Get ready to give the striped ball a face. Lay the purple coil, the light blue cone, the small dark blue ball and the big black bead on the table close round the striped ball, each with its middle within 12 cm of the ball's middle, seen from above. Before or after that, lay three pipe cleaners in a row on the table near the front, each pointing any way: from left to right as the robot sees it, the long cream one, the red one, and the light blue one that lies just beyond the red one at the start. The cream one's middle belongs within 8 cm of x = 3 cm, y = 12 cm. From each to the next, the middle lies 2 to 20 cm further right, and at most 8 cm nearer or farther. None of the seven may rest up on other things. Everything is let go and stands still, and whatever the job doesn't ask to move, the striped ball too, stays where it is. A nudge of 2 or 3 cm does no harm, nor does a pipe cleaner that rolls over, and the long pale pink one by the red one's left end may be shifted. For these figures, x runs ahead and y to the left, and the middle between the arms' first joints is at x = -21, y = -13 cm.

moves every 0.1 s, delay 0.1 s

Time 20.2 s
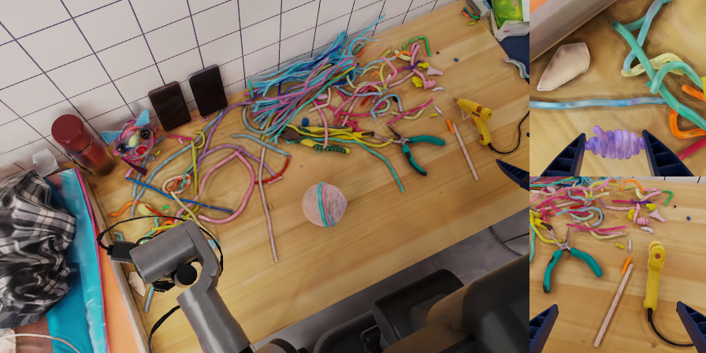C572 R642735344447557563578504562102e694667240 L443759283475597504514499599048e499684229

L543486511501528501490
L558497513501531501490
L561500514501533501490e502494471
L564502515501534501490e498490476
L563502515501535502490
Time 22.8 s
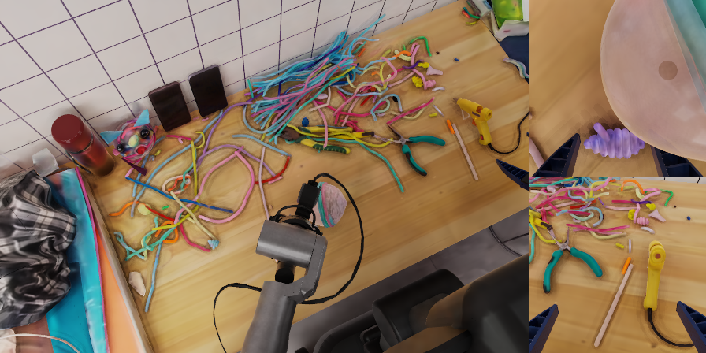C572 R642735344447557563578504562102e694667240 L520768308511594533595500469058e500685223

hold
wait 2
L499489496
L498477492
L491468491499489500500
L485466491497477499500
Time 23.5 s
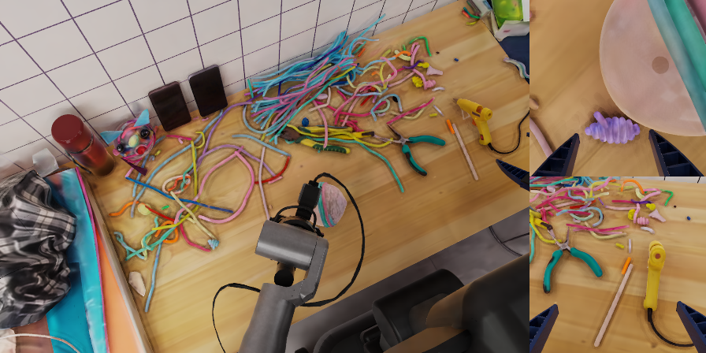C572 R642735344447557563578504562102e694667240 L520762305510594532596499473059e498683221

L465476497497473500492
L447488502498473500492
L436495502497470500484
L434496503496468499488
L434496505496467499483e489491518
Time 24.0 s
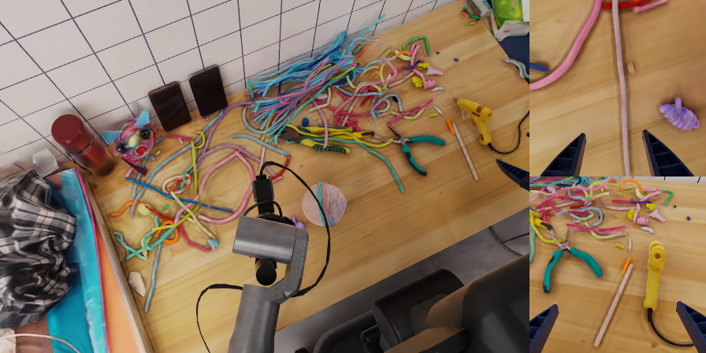C572 R642735344447557563578504562102e694667240 L498755304496596527597498522045e496681221

L435496506497468500488e488489523
L439496505497471500482
L446497504497473499487
L462496504498481500493
L476497504499488500500e492488514
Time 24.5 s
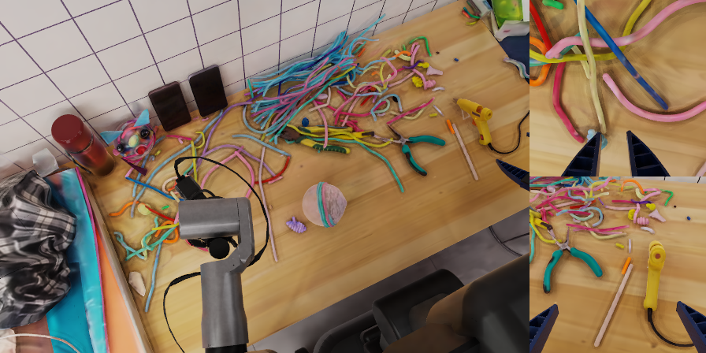C572 R642735344447557563578504562102e694667240 L469754305486598516573500568021e493677231

L489498503500494500500e493489507
L494498500
hold
hold
hold
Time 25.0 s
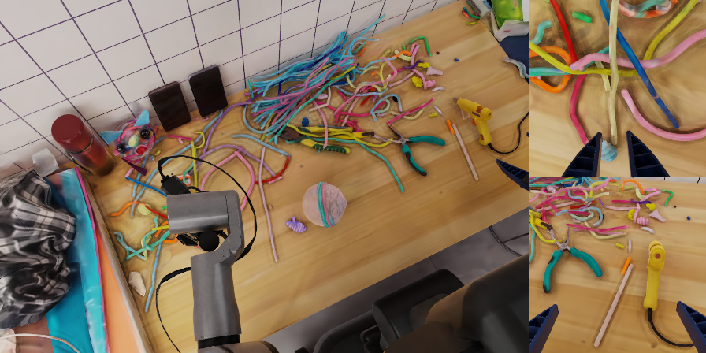C572 R642735344447557563578504562102e694667240 L465754306485598514568500574020e491675234

L499512500500499500500
L498525499501498500500
L499528498500498499500
L499524497
L498518500
L498515502
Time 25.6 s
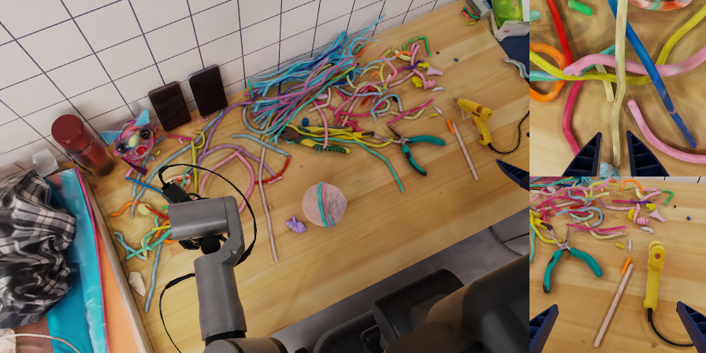C572 R642735344447557563578504562102e694667240 L463764305485598514566499575020e493678236

L499509502
L500505501e498497503
L499502501500499500479e497496501
L498500500500499501479
L499500500500500501490
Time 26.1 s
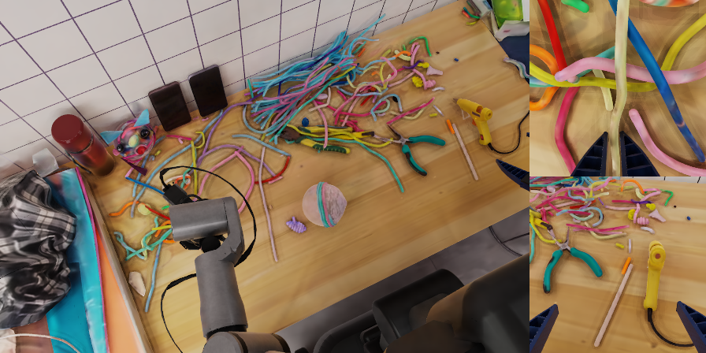C572 R642735344447557563578504562102e694667240 L463767306485598514565499576007e494678238

hold
hold
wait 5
L500488500
L500477500
L504466498500502499497
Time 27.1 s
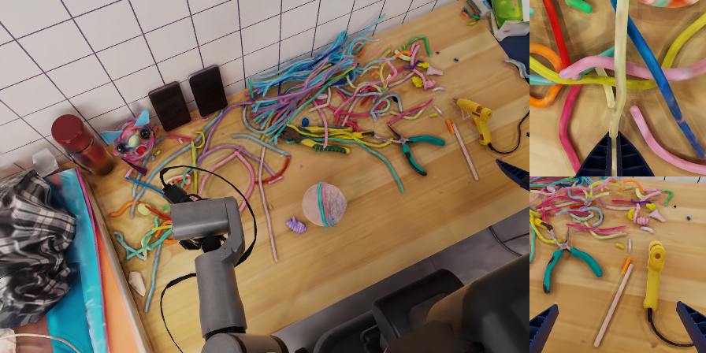C572 R642735344447557563578504562102e694667240 L463765305484598514566500576004e493677236

L508461494499505498497
L525475479498506498497
L540492465498506498497
L550505454497507497497e496487459
L549505455497507497497e497485463
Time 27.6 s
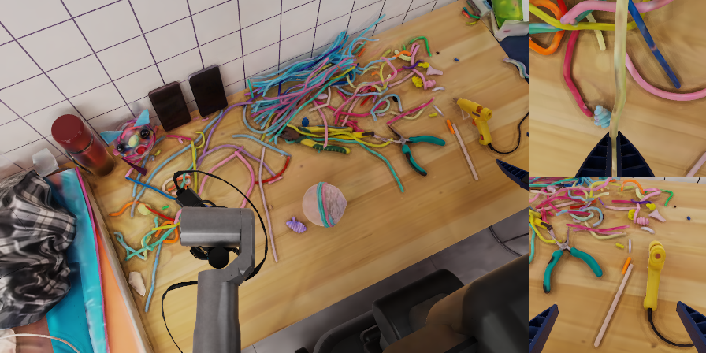C572 R642735344447557563578504562102e694667240 L475754295488598513572500570003e489672225

L550506454496508497497
L550506455496508497497
L549506455497507497497
L550506455497507497497
L543512461497507497497e516508474
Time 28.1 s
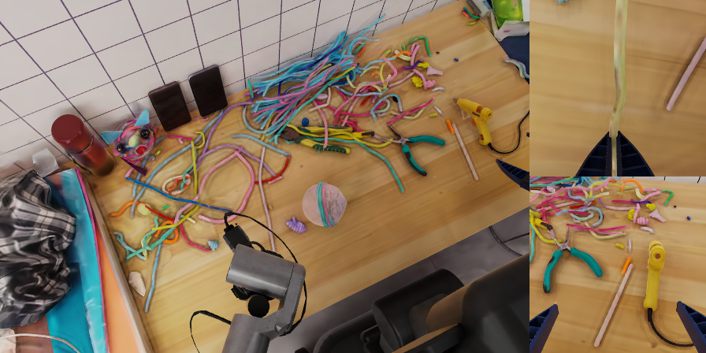C572 R642735344447557563578504562102e694667240 L499756273494599509580500560003e490667209

L534518469497506497497e519515479
L519520484498503498497
L507519495
L501516501
L500513501
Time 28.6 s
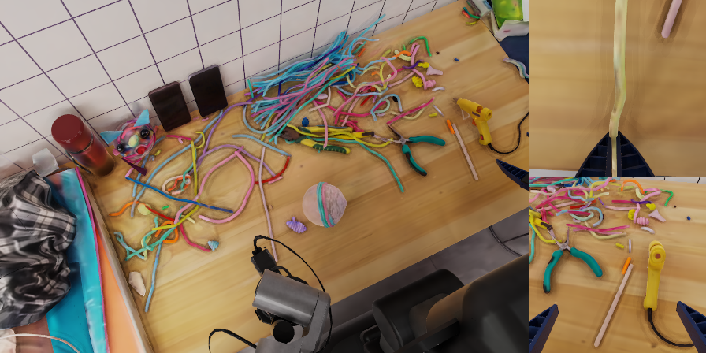C572 R642735344447557563578504562102e694667240 L510765263497600505584500554003e496671201

L501507501
L500503501e505506499
L500500502e504505499
hold
hold
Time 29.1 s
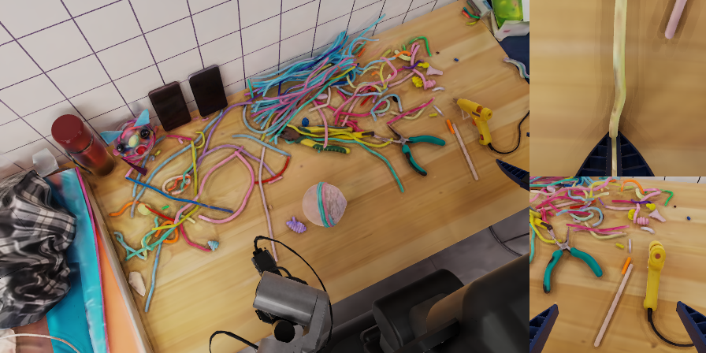C572 R642735344447557563578504562102e694667240 L510767263497600505584500554003e498674201

hold
hold
L500500501500500500518
L500500500500500500518
L500500500500500500514
hold
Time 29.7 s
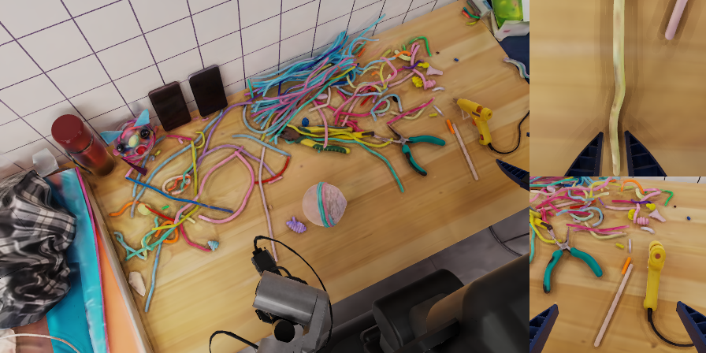C572 R642735344447557563578504562102e694667240 L510767263497600505584500554018e498674201

hold
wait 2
L500489500
L501478499
L495469503503510500500
L490465506505519501500
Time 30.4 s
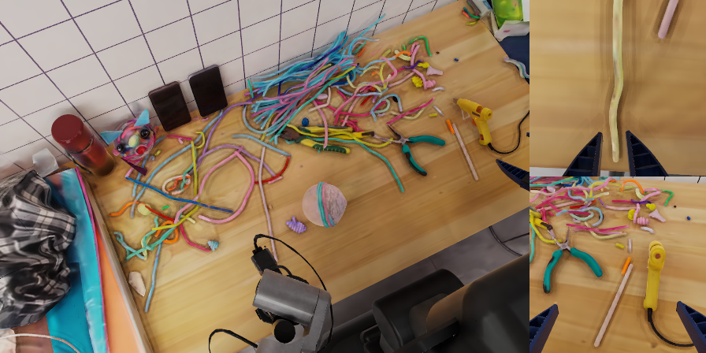C572 R642735344447557563578504562102e694667240 L510762263498600506586499552020e496670201

L471475519505521502509
L459488529505521501509
L448495537506521502506
L448496537506522502500
L448496537506522502511
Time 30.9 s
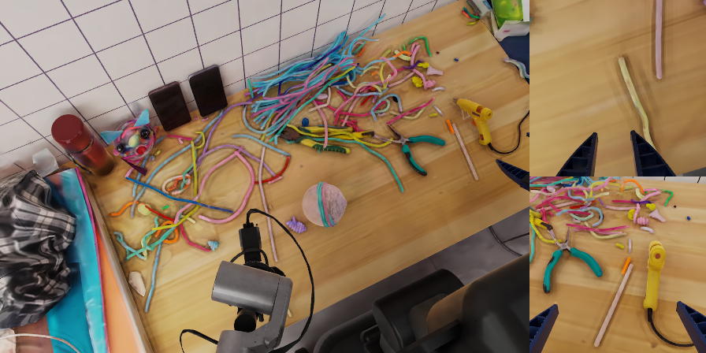C572 R642735344447557563578504562102e694667240 L494753276501599516599497513028e488659206

L449497536506521502510e495507521
L454497533506519501506e498512522
L460497531506517500500
L471497522504511500500
L482499515502506500500
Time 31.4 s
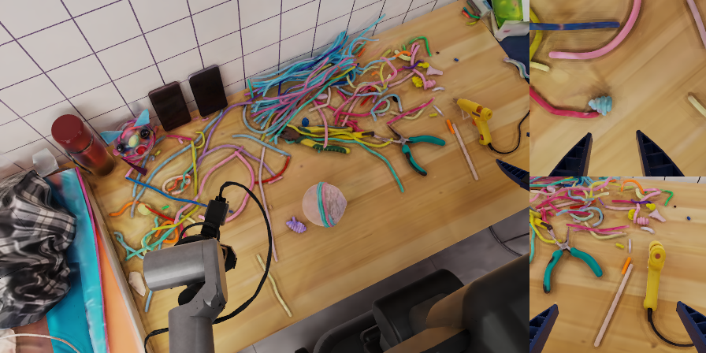C572 R642735344447557563578504562102e694667240 L471752292506597524597499476037e485661216

L494501506500503500500
L498500502
hold
hold
L502510500
L503519500
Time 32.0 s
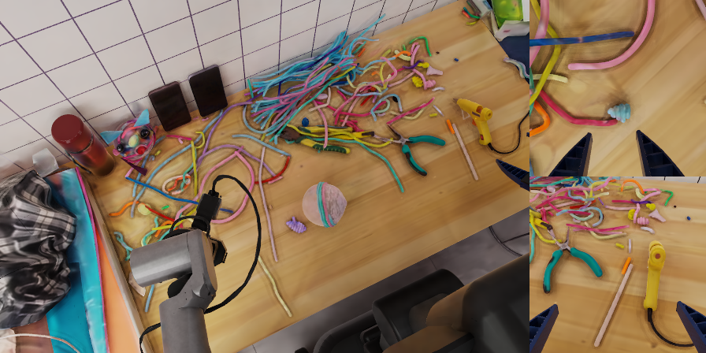C572 R642735344447557563578504562102e694667240 L468752294507597525596500473037e485663220

L505525501500499500500
L504525502
L503520502
L502514502
L501511502
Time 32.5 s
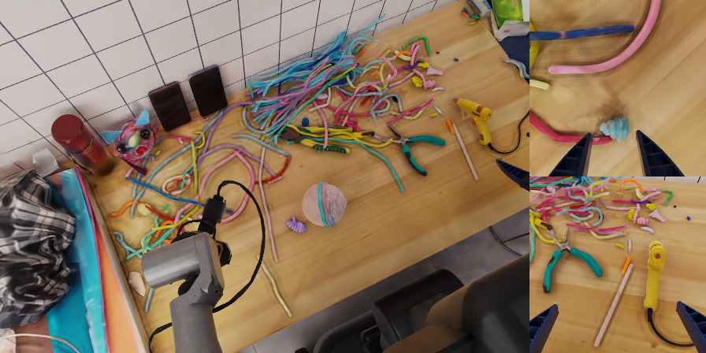C572 R642735344447557563578504562102e694667240 L469763295507597525596500474037e488669222

L501511502
L501508502
L501505502
L500502501500500500462
L500501500500500500462
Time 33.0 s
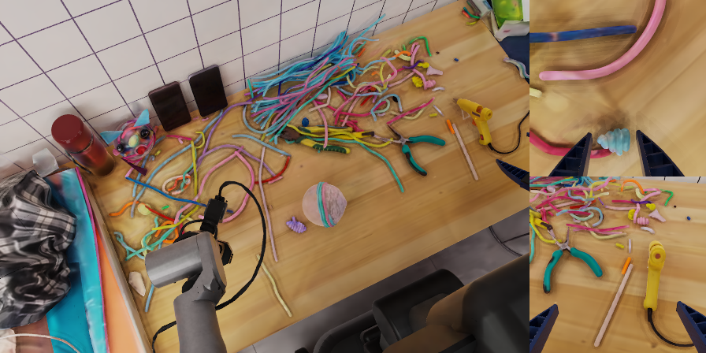C572 R642735344447557563578504562102e694667240 L470766296507597525596500474031e489671224

L500501501500500500475
L500501500500500500476
L501500500500500500476
hold
hold
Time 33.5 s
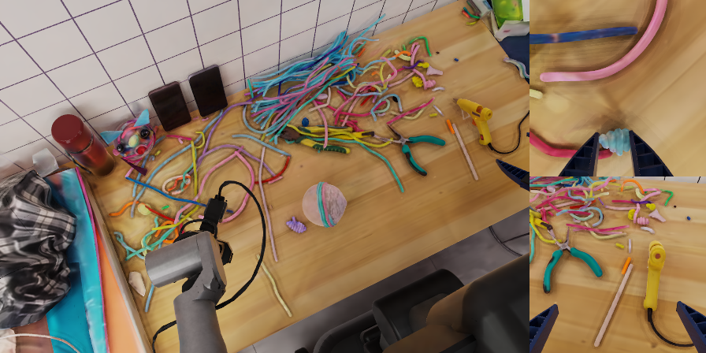C572 R642735344447557563578504562102e694667240 L470766296507597525597500474025e489671224

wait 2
L499489497
L498478494
L503465498501506500490
L509459502501512500490
L531473516500514500490
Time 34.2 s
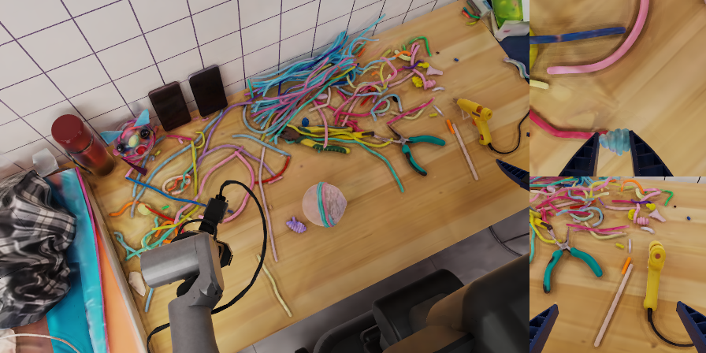C572 R642735344447557563578504562102e694667240 L471757294509597525595500468025e487667221

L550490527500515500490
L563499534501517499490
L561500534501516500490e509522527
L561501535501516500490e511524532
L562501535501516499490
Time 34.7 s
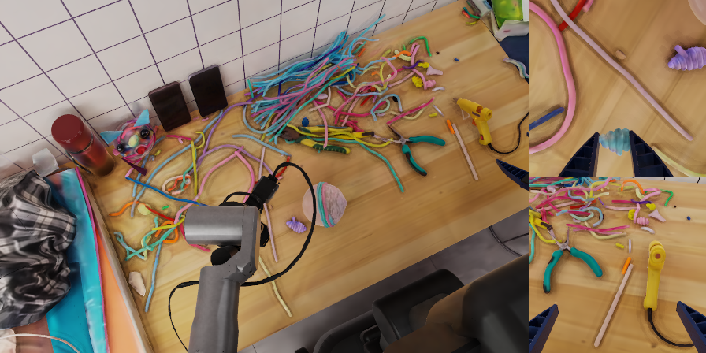C572 R642735344447557563578504562102e694667240 L496753307514597521583500445025e488670229

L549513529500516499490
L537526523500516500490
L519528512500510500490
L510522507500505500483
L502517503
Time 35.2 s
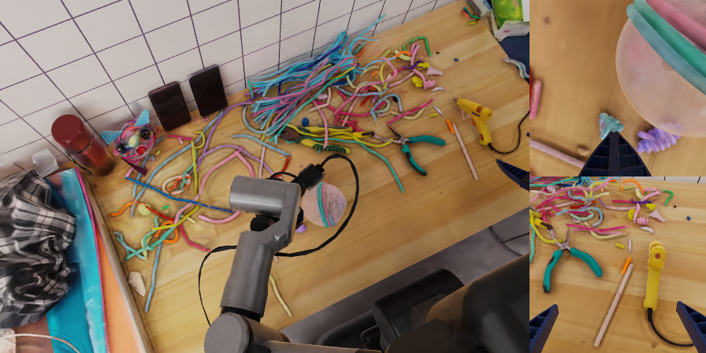C572 R642735344447557563578504562102e694667240 L515763317519597517568500427000e495679242

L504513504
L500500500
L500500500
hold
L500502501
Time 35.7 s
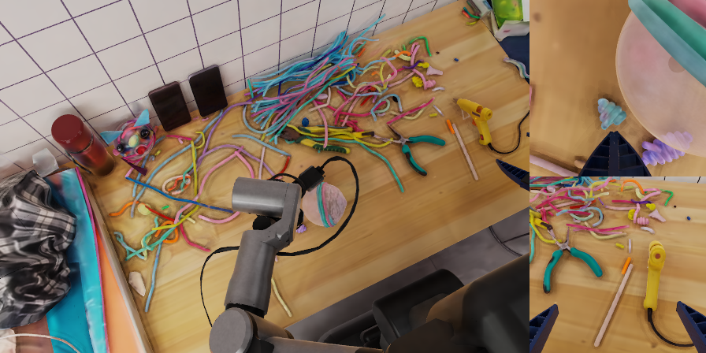C572 R642735344447557563578504562102e694667240 L515766318519597517567500426000e496680243

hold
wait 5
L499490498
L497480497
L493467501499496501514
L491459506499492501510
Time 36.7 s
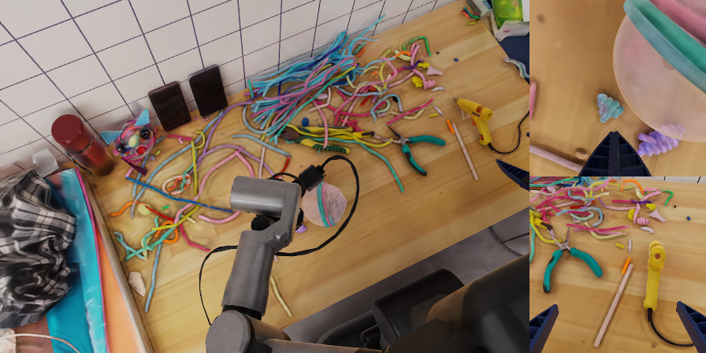C572 R642735344447557563578504562102e694667240 L515762317519597516568499427001e495679244

L492472531500490502517
L492490550499489502510
L496499553499491501507e515493552
L496500547499492501500e515489547
L496500532499494502500
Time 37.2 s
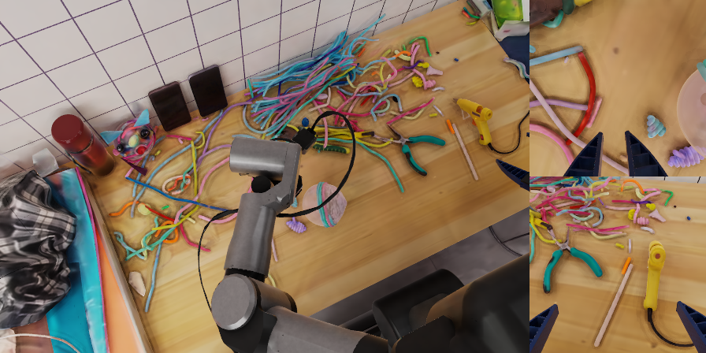C572 R642735344447557563578504562102e694667240 L511754334514598517580499439019e497675257

L499499522500496501500
L498500510
L499499503
hold
hold
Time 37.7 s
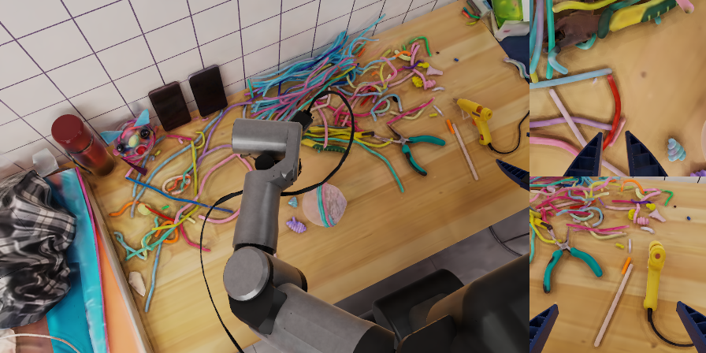C572 R642735344447557563578504562102e694667240 L511754342512598517582500443019e501673266

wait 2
L501509500
L502518501
L504525500
L503526500499501500500
L503521500
L502514500
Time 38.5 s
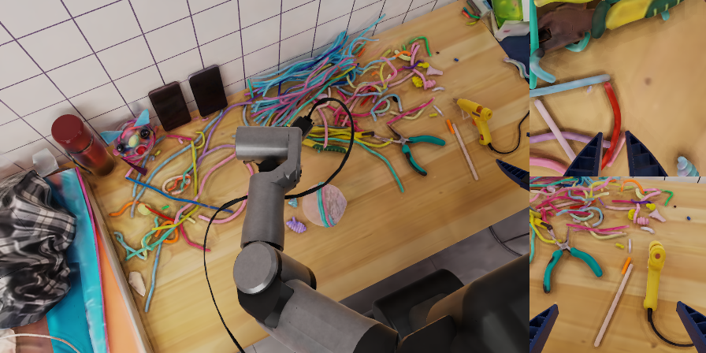C572 R642735344447557563578504562102e694667240 L511763342512598517582500443019e505676268

L502510502
L502511502
L502508502
L501505502
L500502501500500500480
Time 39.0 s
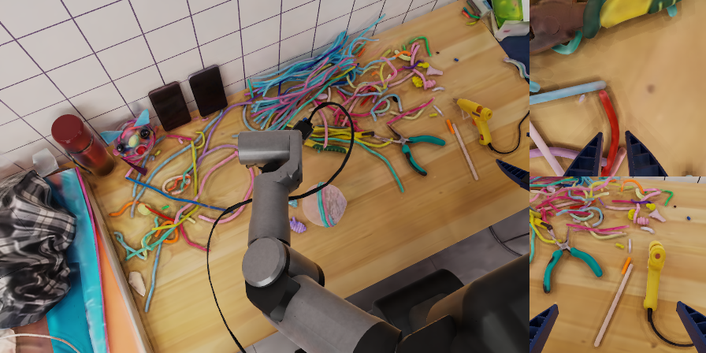C572 R642735344447557563578504562102e694667240 L512768343512598517582500443019e508677270

L501500501500500500480
L501500501500500500491
hold
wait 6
L502495501504500494497
L503490501508500489497
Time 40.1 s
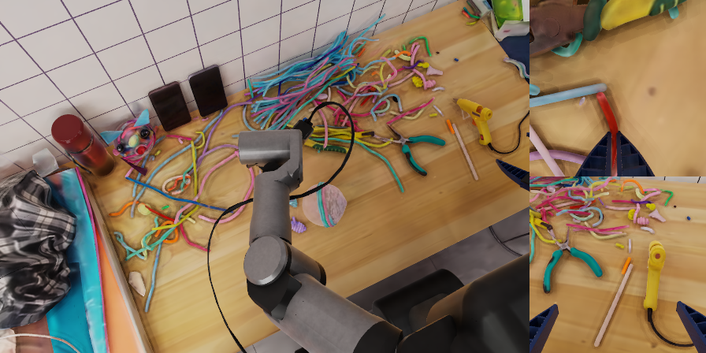C572 R642735344447557563578504562102e694667240 L513768343514598518582499442004e508677270

L501486500511499484497
L503485500513499481497
L501485500513498480497
L500486499513499479497
L500489500510498483497
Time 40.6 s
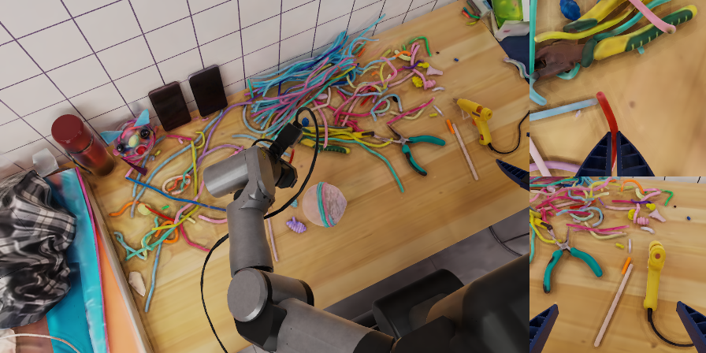C572 R642735344447557563578504562102e694667240 L516761344542583536578487439004e503680260

L501492500507497488497
L506495502504499494497
L507499502
L510500504499500501497
L510501504498500503497
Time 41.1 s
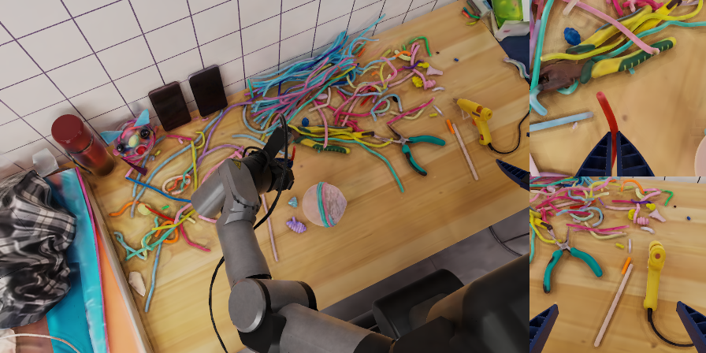C572 R642735344447557563578504562102e694667240 L517758345552573544578481440004e504682258

L511499505493501510497
L512497506488501517497
L511492508488502521497
L508492505487502522497
L504494503493502513497
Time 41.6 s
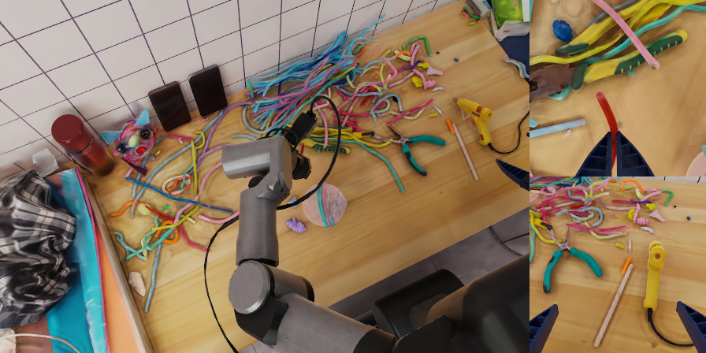C572 R642735344447557563578504562102e694667240 L522758347531591529582490444003e503679263

L504495503499502504497
hold
hold
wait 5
L495494492499496501497
L490488483498492501497
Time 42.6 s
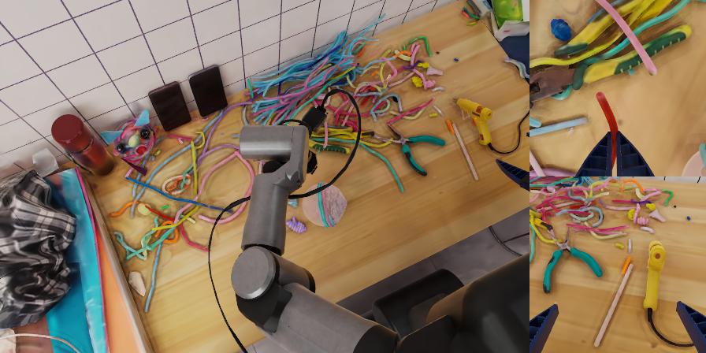C572 R642735344447557563578504562102e694667240 L523756347524594525582494444003e503676265

L480492464498488502497
L472497450498485502497
L475502436497483502497
L484501433497481502497
L501501432496482502497
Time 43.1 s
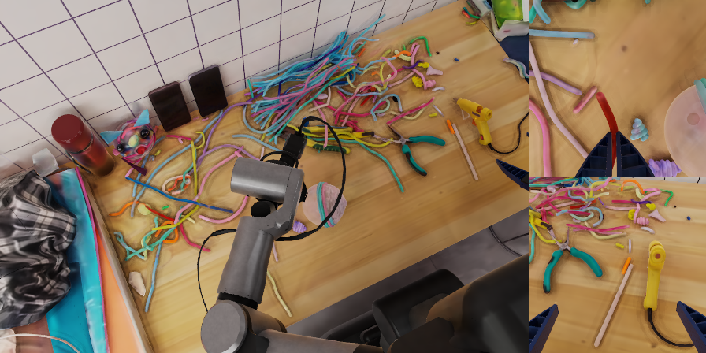C572 R642735344447557563578504562102e694667240 L512753325514595526595495468003e493675244

L511501432496483502497
L521501434497485502497
L525502435497485502497
L523514448497484502497
L518526460497484502497
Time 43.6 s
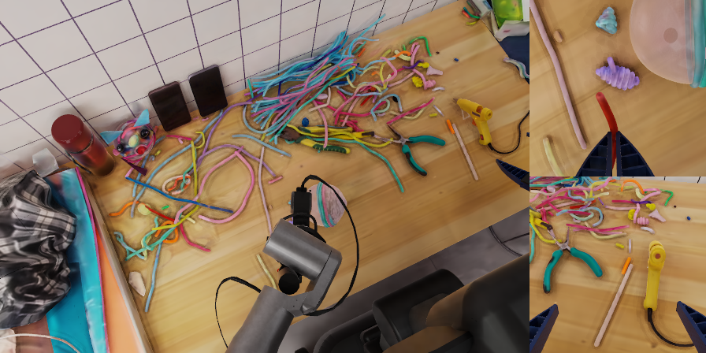C572 R642735344447557563578504562102e694667240 L519754292501597523600499499003e491674220

L512528478497489500497
L507525491498495499497e507509501
L500519501e502504505
L500516501
L500508502
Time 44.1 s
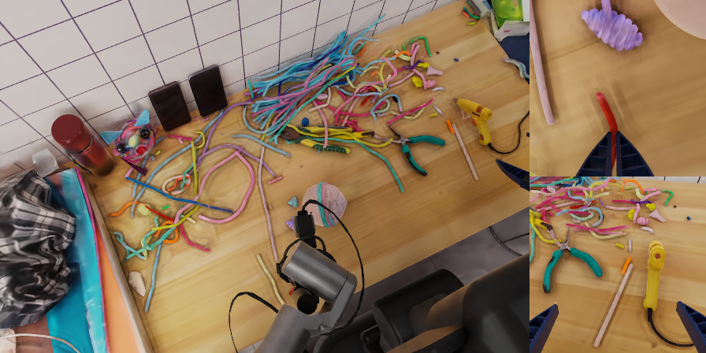C572 R642735344447557563578504562102e694667240 L522766284497598520599500513003e496679215

L500503501
hold
hold
L501500501500500500515
L501500501500500500515
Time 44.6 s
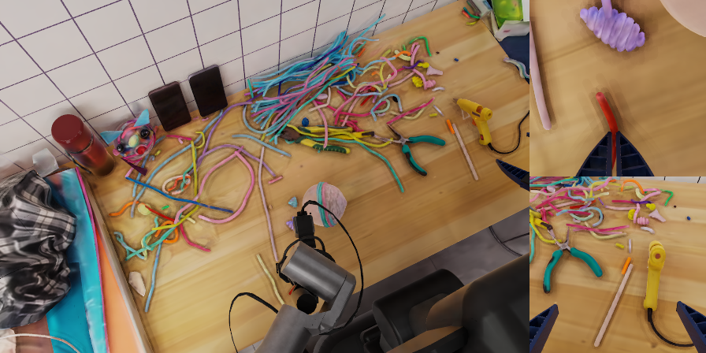C572 R642735344447557563578504562102e694667240 L522768284497598520599500513004e497680215

L500500501500500500512
hold
hold
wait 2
L500488498
L501476495
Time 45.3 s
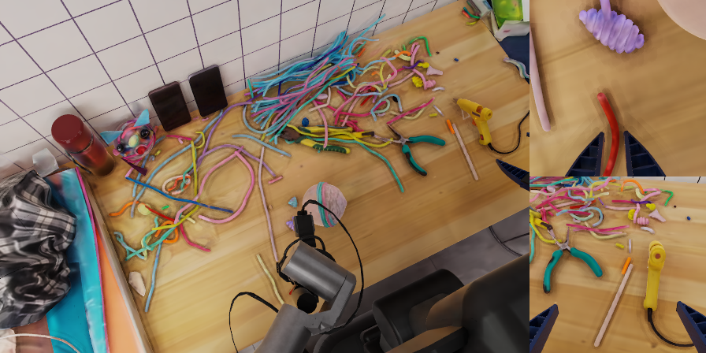C572 R642735344447557563578504562102e694667240 L523767284498598520599500513016e497680216

L495465506502490499500
L491461515502480497500
L483471539502478496500
L478483556502480496500
L477490566503478496500
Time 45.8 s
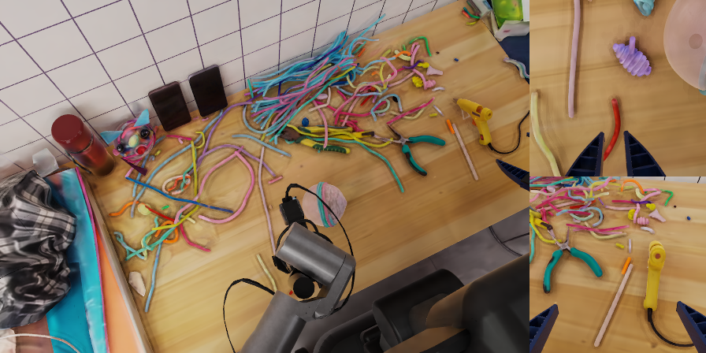C572 R642735344447557563578504562102e694667240 L519753293497598520593495538016e495679221

L481492565503476496500
L488496566502476496500
L493499567502477496500
L499502567502478496500
L503505566502478496500
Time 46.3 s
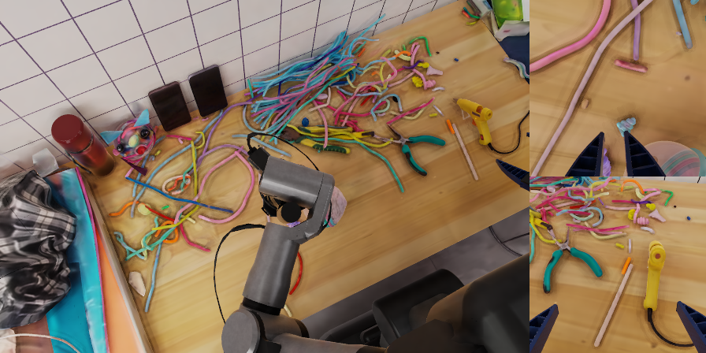C572 R642735344447557563578504562102e694667240 L512752325495598521569488572016e503685247

L508506561502481496500
L510507555502482496500
L508505538501487497500
L506503523501492497500
L500501511500496499500
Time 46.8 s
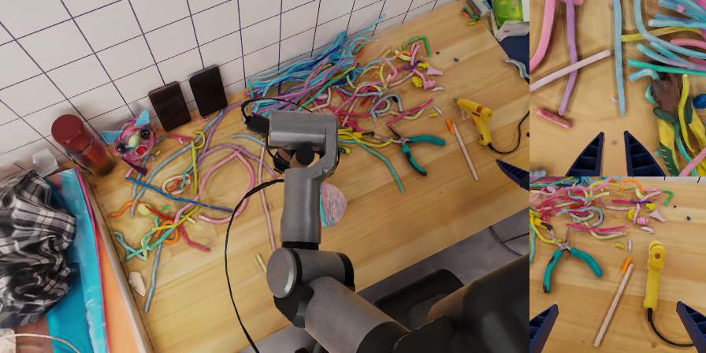C572 R642735344447557563578504562102e694667240 L515755350495597522545483588016e519685271

L500500504
hold
hold
hold
L493510504501499501500
L487521509
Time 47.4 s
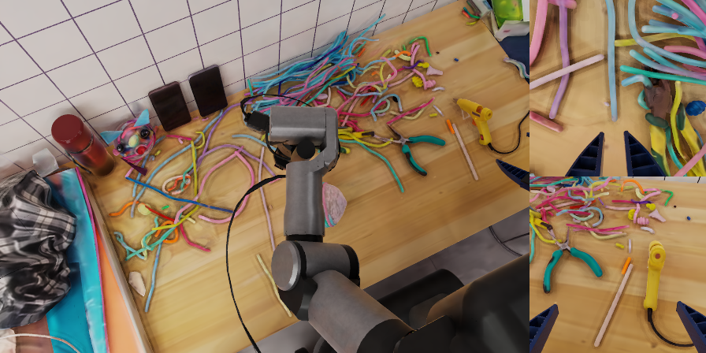C572 R642735344447557563578504562102e694667240 L515756353495597522542482589016e521684274

L488524507500500501500
L492519507
L496516505
L498513504e510496509
L500509503e508498506
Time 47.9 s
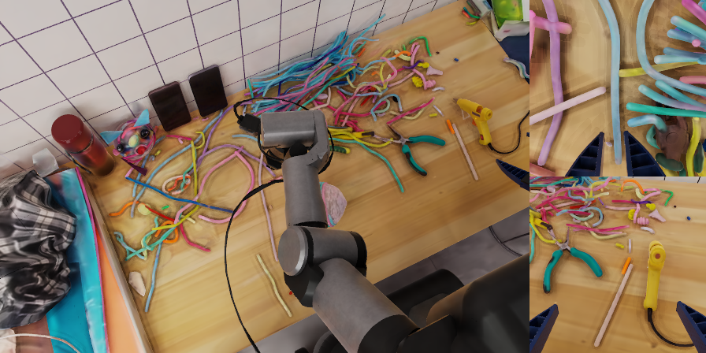C572 R642735344447557563578504562102e694667240 L510766356493597523543483589016e524681278

L501505502
L500501501501500500483
L500500501501500500483
L500501499500500500493
L499501499
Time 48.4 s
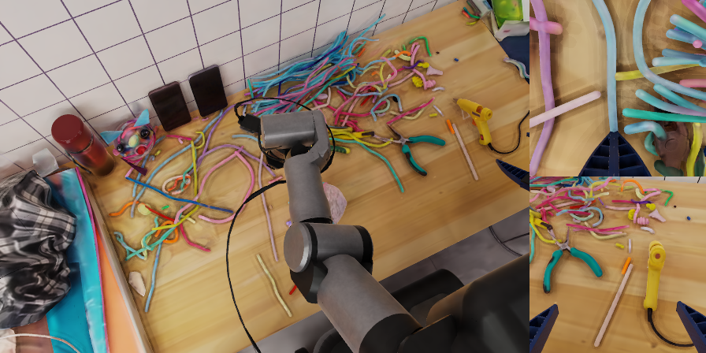C572 R642735344447557563578504562102e694667240 L511768357493597523543481589000e526680280

hold
hold
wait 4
L500500499500500500515
L500500499500500500515
L500501500500500500512
